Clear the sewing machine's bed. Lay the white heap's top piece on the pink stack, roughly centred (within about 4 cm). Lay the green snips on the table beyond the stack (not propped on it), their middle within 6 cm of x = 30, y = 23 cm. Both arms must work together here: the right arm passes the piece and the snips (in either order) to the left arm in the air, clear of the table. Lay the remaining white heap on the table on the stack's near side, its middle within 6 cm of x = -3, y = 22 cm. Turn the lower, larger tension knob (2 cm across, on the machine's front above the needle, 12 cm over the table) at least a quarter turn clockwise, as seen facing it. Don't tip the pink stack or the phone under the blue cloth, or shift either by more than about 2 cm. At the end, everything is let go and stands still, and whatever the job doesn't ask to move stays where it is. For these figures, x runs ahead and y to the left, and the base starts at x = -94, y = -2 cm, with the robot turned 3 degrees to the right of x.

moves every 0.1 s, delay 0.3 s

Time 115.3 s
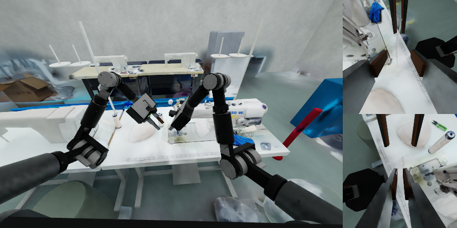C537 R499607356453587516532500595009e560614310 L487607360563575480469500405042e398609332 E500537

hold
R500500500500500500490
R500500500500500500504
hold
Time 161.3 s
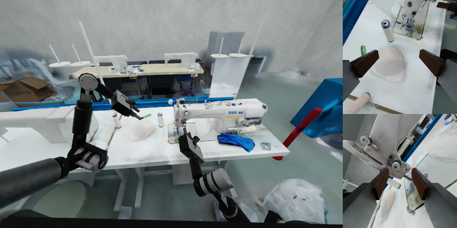C537 R523626368493511599565576497039e588665258 L453610387554581521537499407073e396618327 E500537

R518505498487495484500e505491530
R518505498487495483500
R517506499487495483500
R517505499488495483507
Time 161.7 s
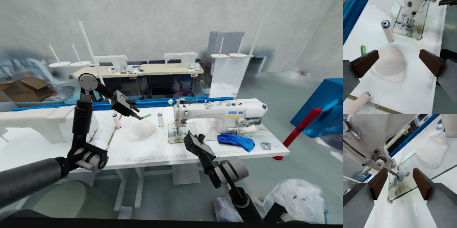C537 R531630367491534594583555488044e591663267 L453610387554581521537499407073e396618327 E500537

R517505498488495483506
R517506499487495483500
R517505500487495484500e502479537
R516507505488496485500e506479537
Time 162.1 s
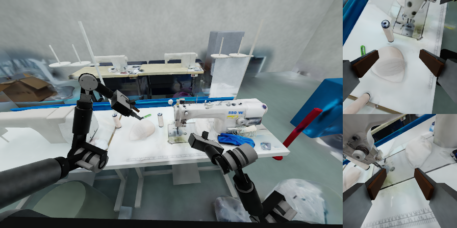C537 R539634365496554584595528487050e591658280 L453610387554581521537499407073e396618327 E500537

R516508512489496484500
R513511520494498491500
R511512527
R511516531
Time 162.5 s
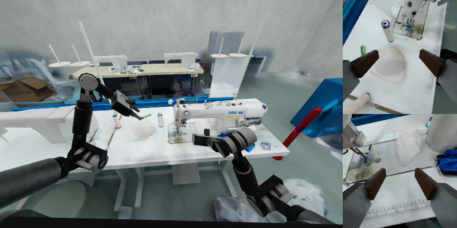C537 R546637367506570571600501491050e592651291 L453610387554581521537499407073e396618327 E500537

R510518536
R508514529
R506510520
R503505510
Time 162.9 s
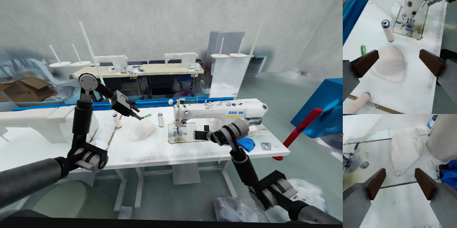C537 R550644381506570571600500491050e596650295 L453610387554581521537499407073e396618327 E500537

R502501502
R500500500
hold
Re504498503
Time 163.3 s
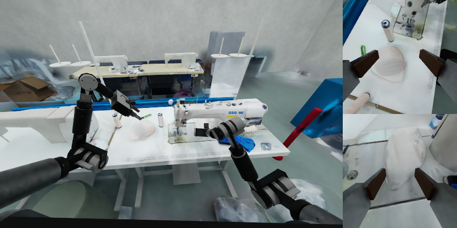C537 R552646386507570571600500491050e598649296 L453610387554581521537499407073e396618327 E500537

R501501504
R502502508
R502504511499500500487e498499501
R502504514499500500487
R502505514499500501484
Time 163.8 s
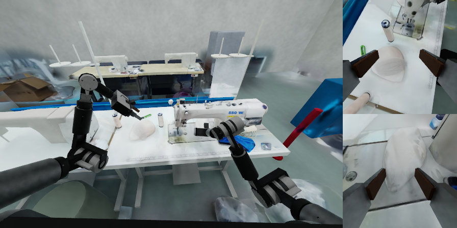C537 R552647388507570571600500491050e599649297 L453610387554581521537499407073e396618327 E500537

R502505514499500500487
R502506509500500500494
R500506503
R500506500
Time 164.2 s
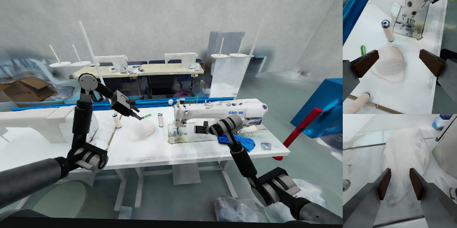C537 R553649394507571570600500490028e599648298 L453610387554581521537499407073e396618327 E500537

R500505500
R500503500
hold
hold
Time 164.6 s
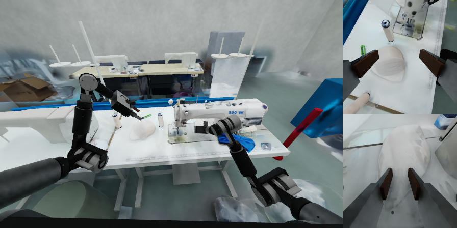C537 R553651395506571570600500491027e600648297 L453610387554581521537499407073e396618327 E500537

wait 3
R498500493500495500500
R496500487500489500500
R494500479500482500500
R493500472500477500500
R493501470500476499500
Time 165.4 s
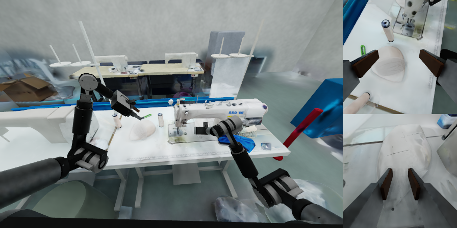C537 R552651392500571571600500499027e603650295 L453610387554581521537499407073e396618327 E500537

R493501470500476499500
R493501469500476500500
R493501469500476500500
R493501469500476500500
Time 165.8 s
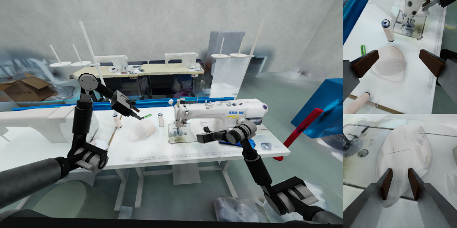C537 R548651379475571566593500536027e615654290 L453610387554581521537499407073e396618327 E500537

R493500469499476500500
R487500472499477500500
R481500476500477500500
R471500482500481500500
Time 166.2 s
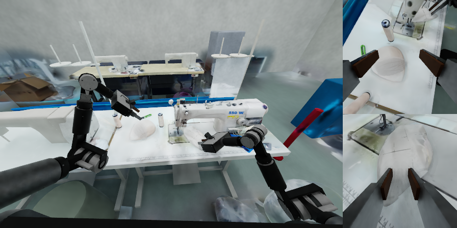C537 R544651365452571552574500568027e625655287 L453610387554581521537499407073e397618327 E500537

R462500487500486500500
R453500490500486500500
R450500493500485500500
R449500494500485500500
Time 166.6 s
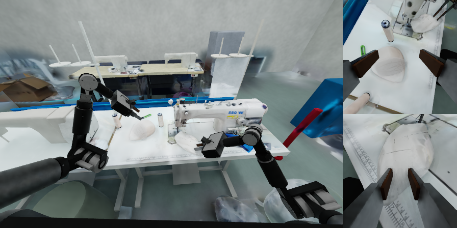C537 R532651357440571536552500585027e625653290 L453610387554581521536499407073e396618327 E500537

R449500494500485500500
R449499494500485500500
R448499494500485500500
R449500494500485500500
